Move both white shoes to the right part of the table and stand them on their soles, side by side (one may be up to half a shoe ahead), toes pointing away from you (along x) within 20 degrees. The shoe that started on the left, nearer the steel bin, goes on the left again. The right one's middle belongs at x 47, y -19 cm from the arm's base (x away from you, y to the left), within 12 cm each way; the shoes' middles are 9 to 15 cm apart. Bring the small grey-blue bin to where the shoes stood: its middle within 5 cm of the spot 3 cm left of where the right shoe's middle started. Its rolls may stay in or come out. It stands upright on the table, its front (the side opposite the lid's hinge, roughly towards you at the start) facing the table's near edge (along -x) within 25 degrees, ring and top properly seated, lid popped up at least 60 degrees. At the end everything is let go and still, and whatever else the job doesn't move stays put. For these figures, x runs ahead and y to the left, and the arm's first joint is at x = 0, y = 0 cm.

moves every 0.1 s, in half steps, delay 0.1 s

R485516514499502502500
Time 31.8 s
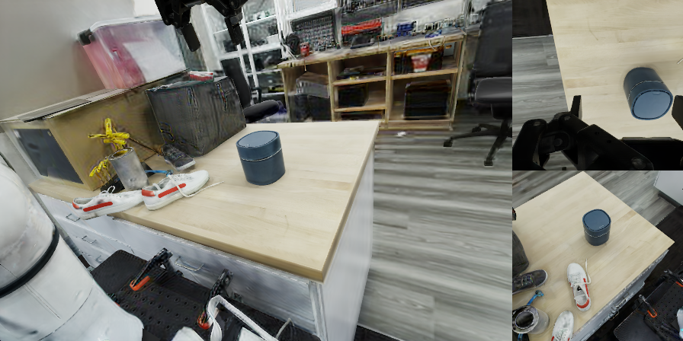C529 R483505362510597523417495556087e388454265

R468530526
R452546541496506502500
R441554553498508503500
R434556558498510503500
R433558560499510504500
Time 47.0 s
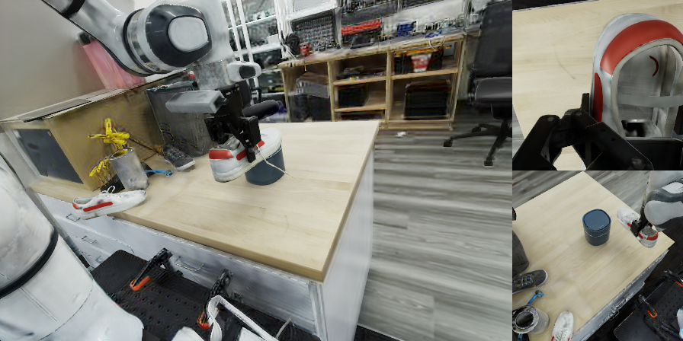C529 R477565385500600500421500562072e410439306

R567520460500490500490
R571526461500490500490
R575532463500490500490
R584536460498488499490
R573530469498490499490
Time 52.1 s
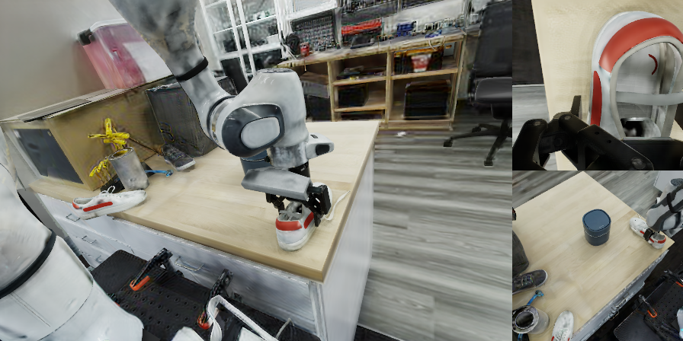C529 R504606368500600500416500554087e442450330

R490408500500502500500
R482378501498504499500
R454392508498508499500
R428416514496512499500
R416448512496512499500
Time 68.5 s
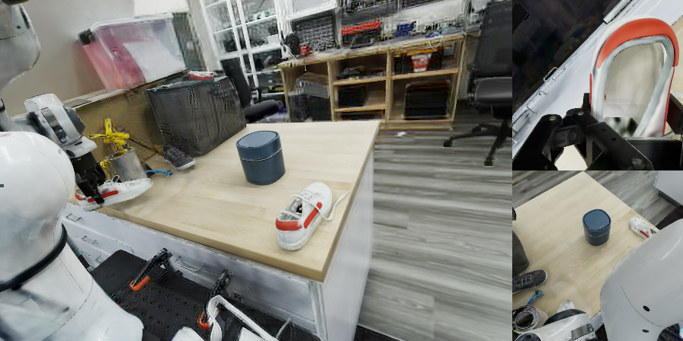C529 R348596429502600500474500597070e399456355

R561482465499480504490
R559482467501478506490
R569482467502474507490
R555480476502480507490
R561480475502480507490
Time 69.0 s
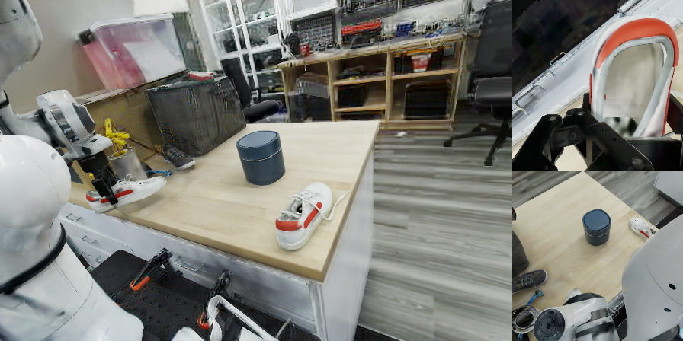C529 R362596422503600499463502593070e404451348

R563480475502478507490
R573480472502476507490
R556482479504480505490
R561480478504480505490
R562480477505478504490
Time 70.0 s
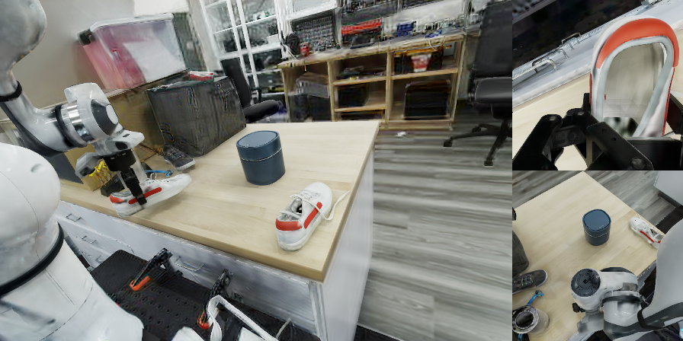C529 R389595412501600498445503583070e409445336

R561482485505480504490
R566484484506480502490
R572484484506478502490
R583484479506474502490
R567484487506480502490
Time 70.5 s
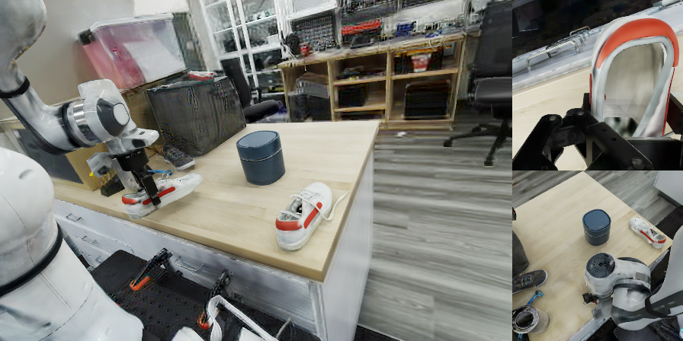C529 R401595407501600497435503576070e411443331

R571484485506480502490
R574486485506480502490
R584486480506476502490
R568486488506482502490
R572486486507482500490
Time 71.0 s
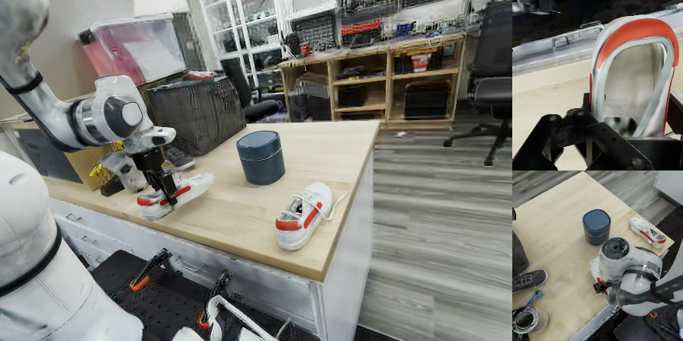C529 R416594401500600497427502568070e412442326

R575486483507480500490
R586486479506478499490
R569486484506484499490
R572486484506484499490
R574486480507482500490
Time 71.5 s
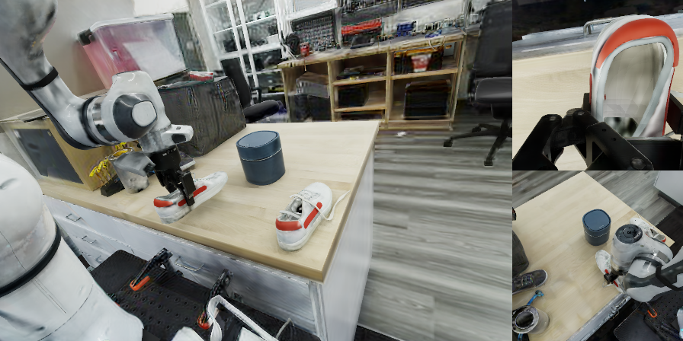C529 R428594396500600497422502562070e413441323

R586488474507482500490
R570488482507486500490
R573488479506486499490
R577488477506484499490
R586488472506482499490
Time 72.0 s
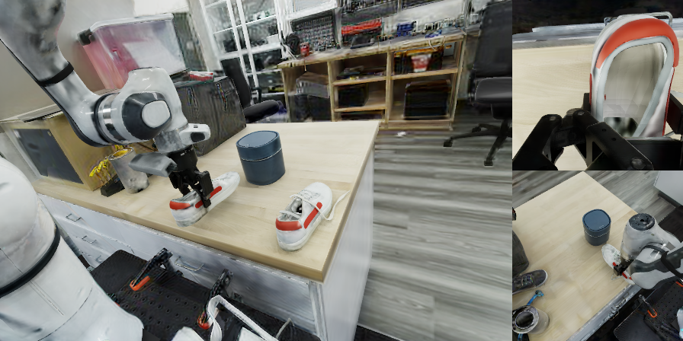C529 R440594390500600497417501556070e415441321

R572488481506486499490
R576488479506488499490
R579488477506486499490
R589488471506484499490
R574488478506488499490
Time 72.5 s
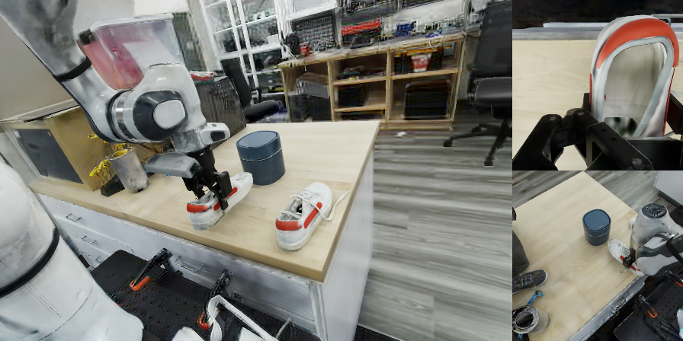C529 R453594383499600498414500551070e417441319

R581490485504488498490
R588490493504488498490
R602492496504488498490
R586494502504490498490
R586508512501492498490
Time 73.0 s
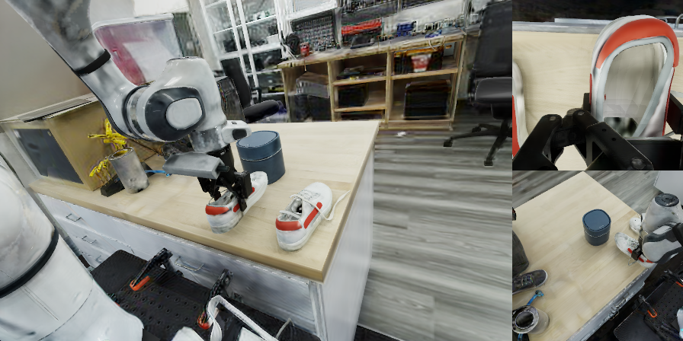C529 R465593378499600499412500548070e420441318

R578520518501492498490
R573524522501492498490
R563534522501492498490
R552540521501492498490
R540540520501492498490
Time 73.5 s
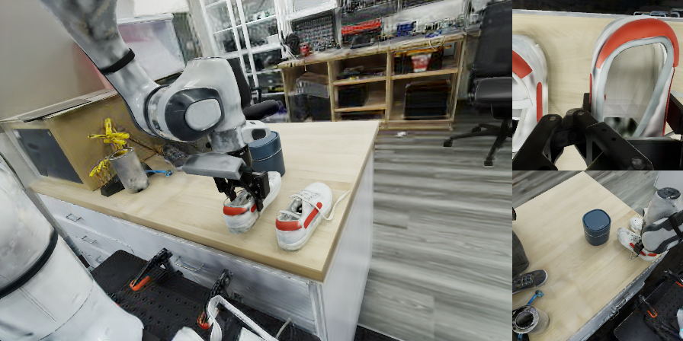C529 R474596378499600499412500548070e425442323

R534536518501492498490
R531530518502494497490
R531526518502494497490
R530522517502494497490
R530522517502494497490
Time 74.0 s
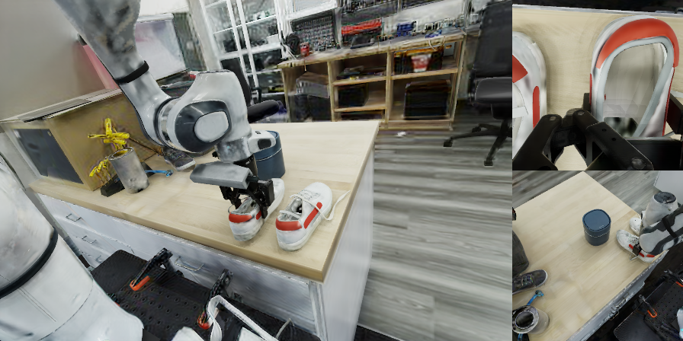C529 R475602378499600498412500547070e430445328

R528522516502494497490
R528516516502494497490
R528510516504494498490
R527504517504494498490
R527502517504494498490
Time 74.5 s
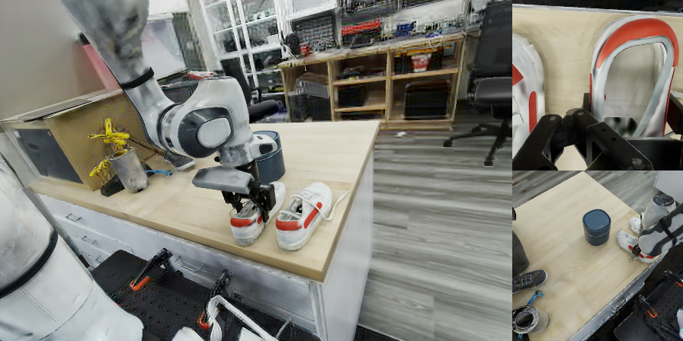C529 R475605378499600498412500547070e433446330

R527502517504494498490
R527502517504494498490
R522504517504496498490
R513504512
R501504508
R496502505
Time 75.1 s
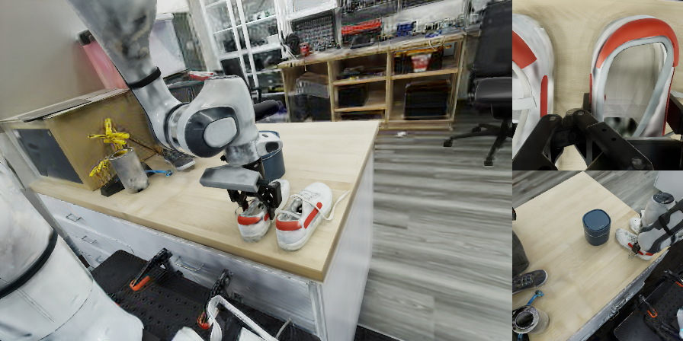C529 R479605380500600500411500545070e434447331

R493498502
R495498504
R493498502500500500518
R493498502500500500518
R493498502500500500518
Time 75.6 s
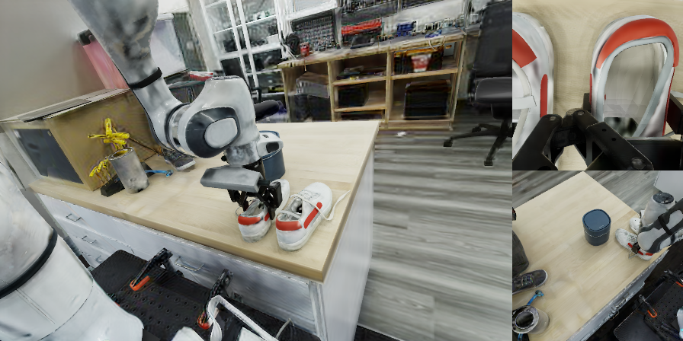C529 R479605380500600500411500545072e435447331

R494500501500500500513
R495500496
R495500494
R495500494
R495500494
R495500494
R495500494
R496500495
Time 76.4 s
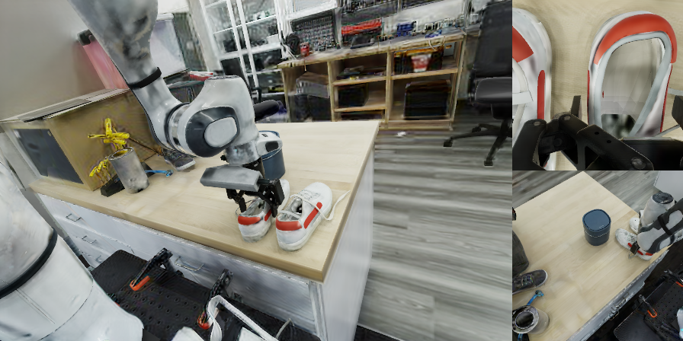C529 R479605381500600500410500545087e434447331

hold
R498474499
R500448500
R502406504499502502500
R501370506498504503500
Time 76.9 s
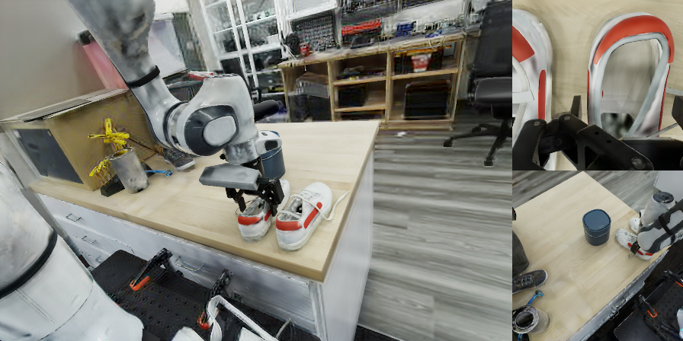C529 R479603381500600500410500545087e433446330

R513354530494514508500
R523350552493524512500
R536362579488534519500
R544380595486538522500
R553400607484542525500
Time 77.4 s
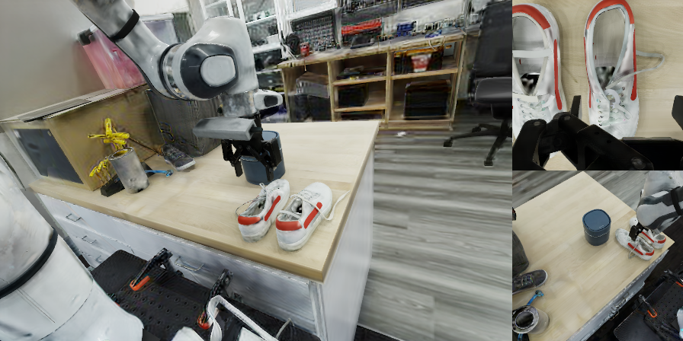C529 R482579387494600498416496554087e423441320

R557416615481544528500
R559442611481542528500
R559462609483538527500
R556478596483534522500
R555488593483532522500
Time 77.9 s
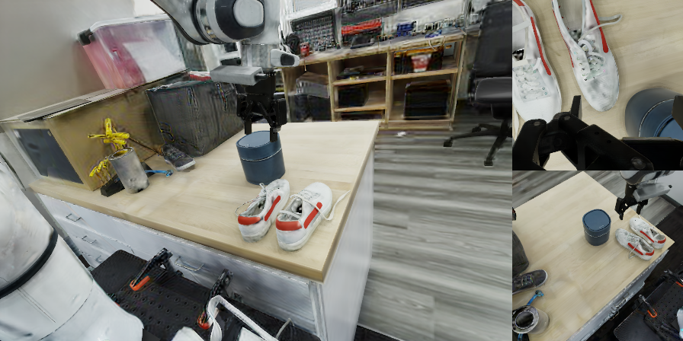C529 R489562405479598494432490573087e430445328

R557490595483532522500
R555492591484530521500
R557498595484532521500
R557504597483534522500
R553508589484532521500
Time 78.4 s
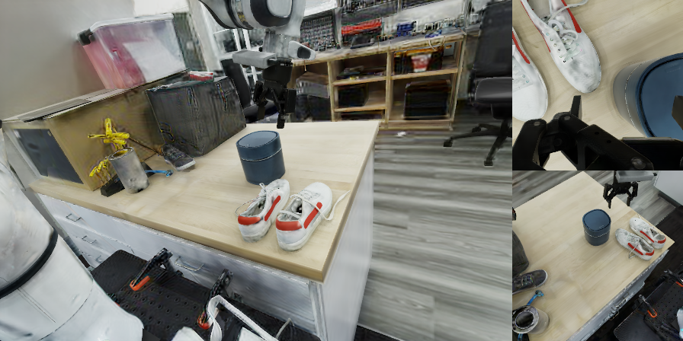C529 R496560420466594493447488584087e442455341

R556522589483534522500
R557534587482538524500
R550532567486530519500
R549550559484532521500
R545562553483536522500
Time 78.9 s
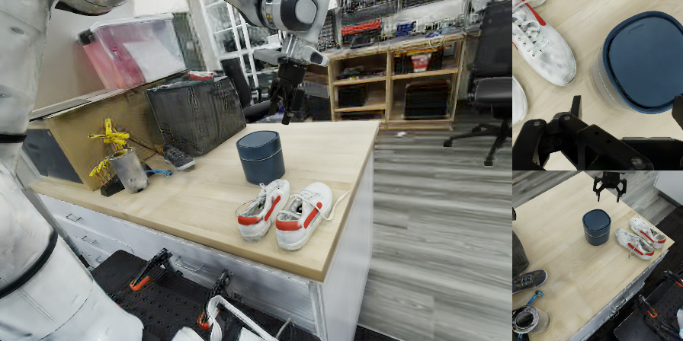C529 R502563434454589494466489593087e454471353

R539578544482540524500
R535592536484540525500
R529582524486534522500
R524576515488530519500
R520564510488526516500
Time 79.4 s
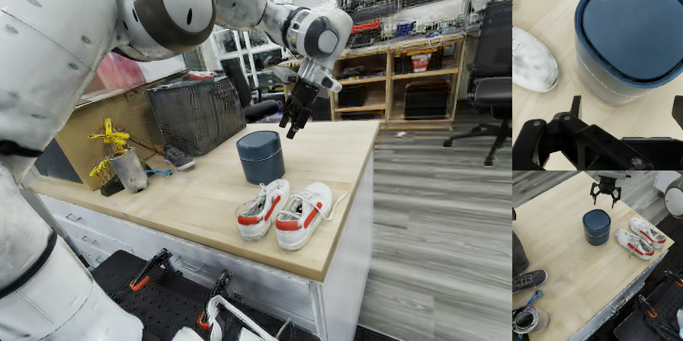C529 R505578440442581498487493599087e463490359

R515552506489524514500
R514542505490520513500
R512534504492518511500
R510522503494514508500
R510518503496514509500
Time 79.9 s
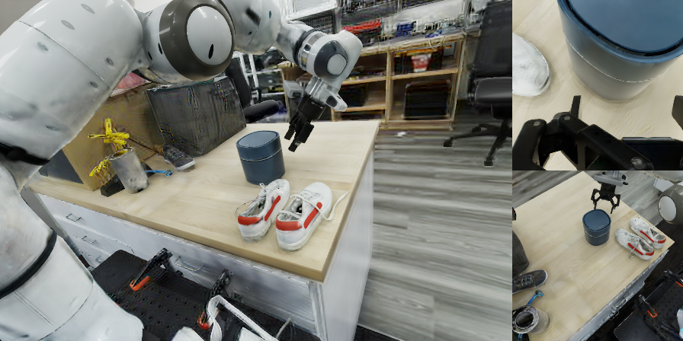C529 R506588441437578501497497600087e467499360

R509514502496512509500
R512516501496512509500
R510518500494512508500
R510520500494512508500
R510518500496512509500
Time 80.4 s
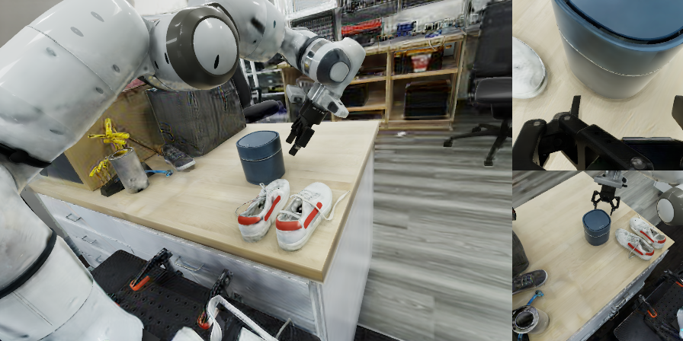C529 R506591441435576502501498600087e468502360

R510512500497510508500
R510506500498510506500
R508500499496508505500
R509498502496508505500
R507498500496506505500
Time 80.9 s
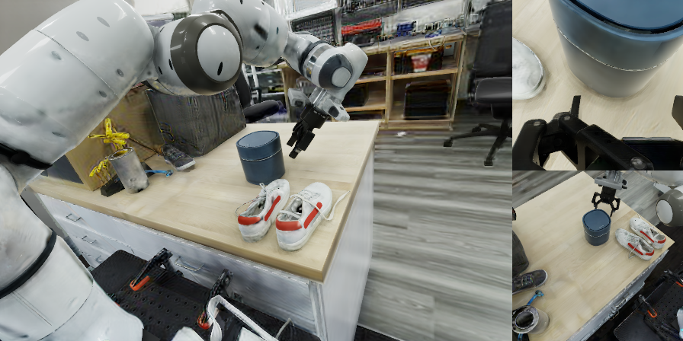C529 R506593441434575503504499600087e469505360

R508498499496506505500
R508500499498504503500
R508500499
R506500499
hold
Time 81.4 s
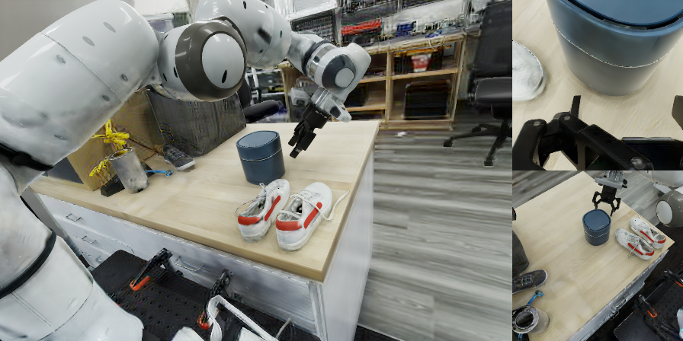C529 R507593441433574504506500600087e470507360

hold
hold
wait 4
R485524496
R471544496
R452566494
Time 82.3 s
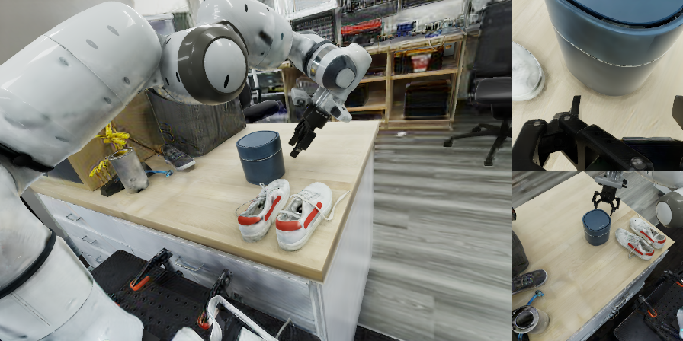C529 R507593441433574504506500600087e470508360

R436576495
R442560491
R436534490
R433512490
R420494490506496499500
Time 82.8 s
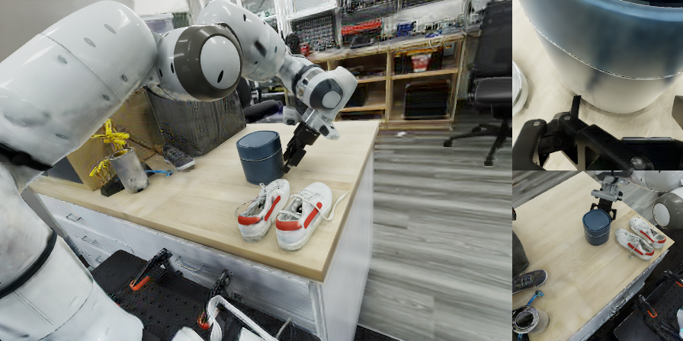C529 R498606442433574502506503600087e467506362

R404488491506494499500
R413488490506494499500
R404488488506492499500
R400490488507492500500
R412490484507494500500
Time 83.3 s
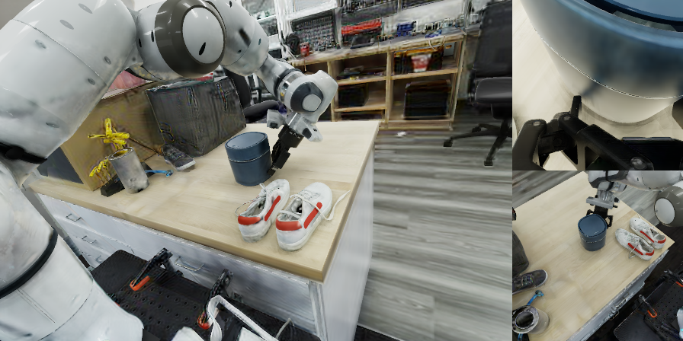C529 R485607443433574500503503600088e462497364

R408492484506492499500
R403492483506492499500
R414492481506492499500
R408492484506492499500
R403492483506492499500
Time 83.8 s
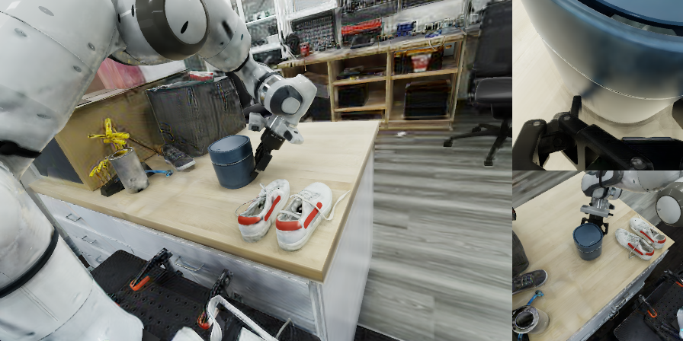C529 R470606444433574497498503600088e457489365

R416492482506494499500
R409494482506492499500
R404494481506492499500
R417494481506494499500
R412494482506492499500
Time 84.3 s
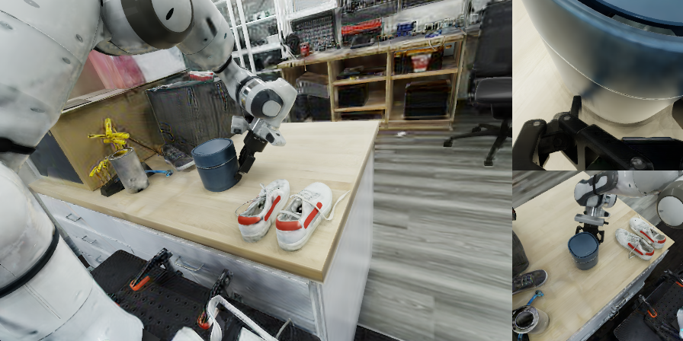C529 R456606445433574493493503600088e451484366

R406492482506492499500
R419492482506494499500
R412492482506494499500
R407492481506492499500
R420492480506494499500
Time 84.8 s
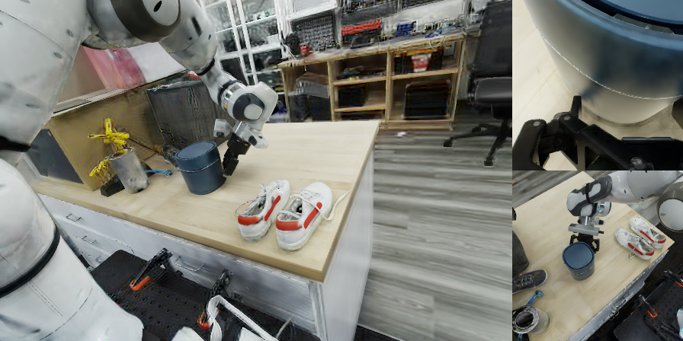C529 R441606446433574490488502599088e446481367

R413494480504494498500
R408494479504494498500
R421494479504494498500
R416494480504494498500
R410494480502494497500
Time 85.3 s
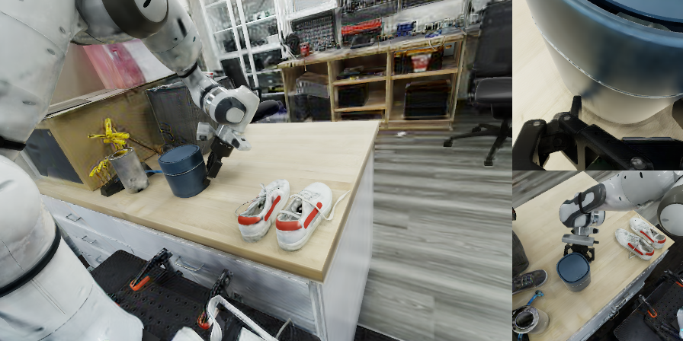C529 R427606446433573487483501598088e441478368

R424494481
R427494481501498498500
R430494480501498498500
R480476483
R528458486502502494500
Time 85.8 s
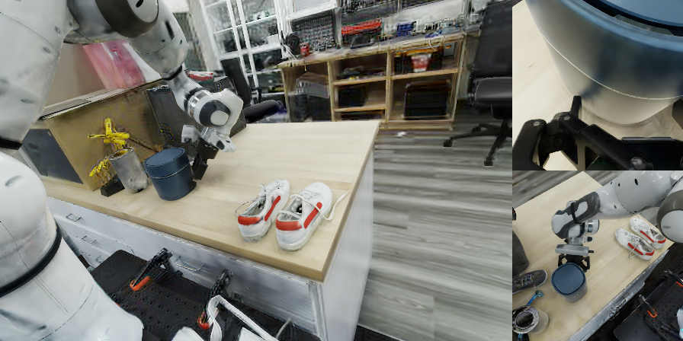C529 R414606447434573485478501598088e437476369

R551414488506504485489
R557374487509502474489
R541344478512500464478
R525330466513498455487
R500346450515498449473
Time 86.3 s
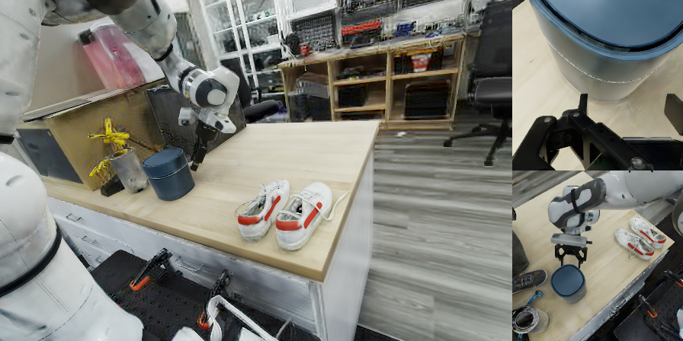C529 R421589452441580490479496598071e433467362

R483370440517498443482
R464412428519500442471
R452442420519500442478
R440474413520500443473
R438492412521500446482
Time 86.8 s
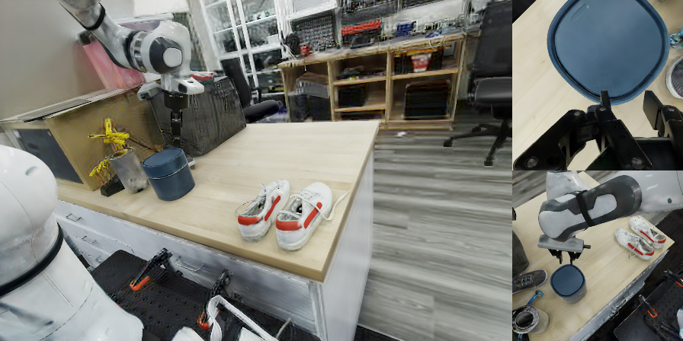C529 R414567450469595499477493597036e419450345

R454502421517498460486
R460508426515498466478
R473510435513498472486
R477512443512500474488
R477510448512498477500
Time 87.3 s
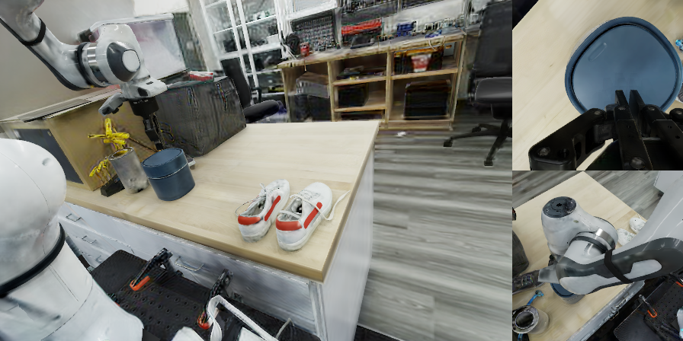C529 R404566442492599508475491596008e411444333

R479508454510498480500
R488506459508498486500
R493504462507498488493
R495506464506498489493
R493506465506496489495
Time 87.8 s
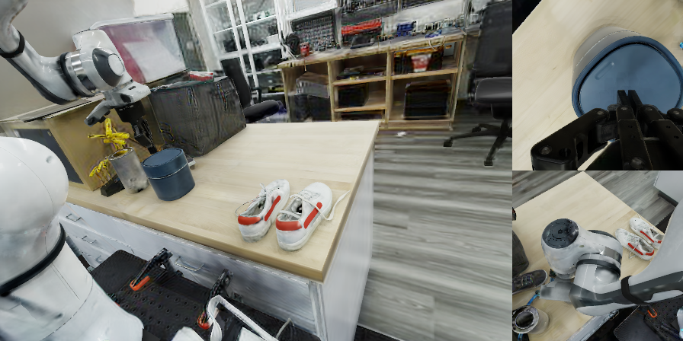C529 R399567439502599511475490596003e409443330

R489506464506496489500
R487506463507496488500
R492506464507496490500
R496506465505496494500
R501504468505496496500
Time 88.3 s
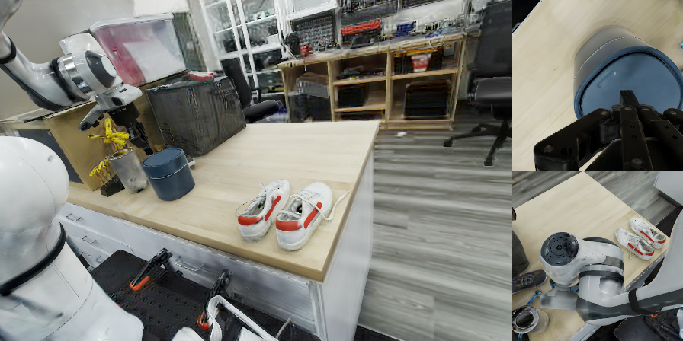C529 R396568438507599513474489596000e408442329

R506504472504496498500
R506504472502496497500
R506504472502496497500
R507504473
R505504476
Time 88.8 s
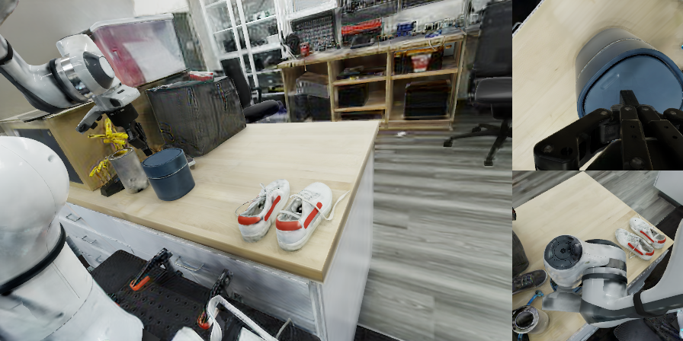C529 R396568436508599514473488596000e408442327

R504504485
R502502494
hold
R499502504
R499502504
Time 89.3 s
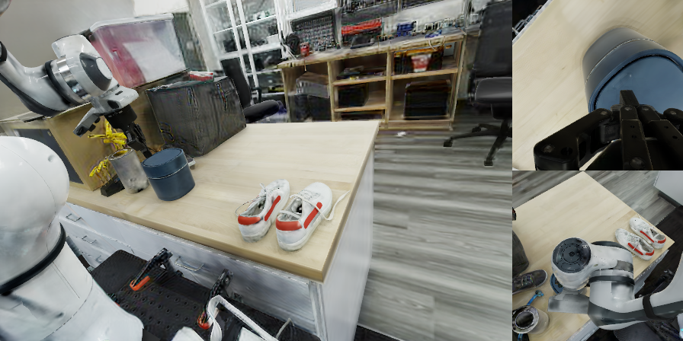C529 R397568433509599515472488595000e407441325

R499502504
R499502504
R499502504
R499502504
R499502504
R499502504
R499502504
R499502504
R499502504
R499500504
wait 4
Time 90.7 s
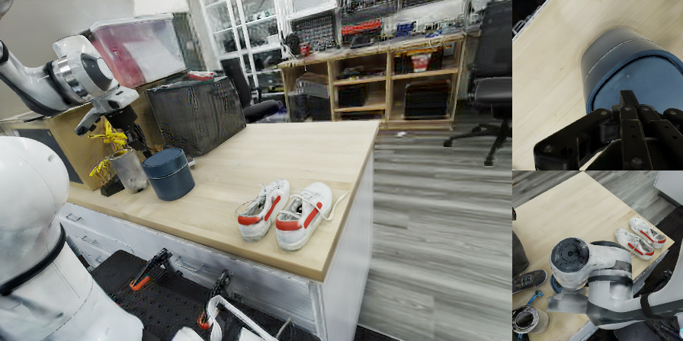C529 R397568434508599515472488595000e407442326

hold
R502506501
R500512503
R501514506
R501518508
R502518511
R502518511
R500518513
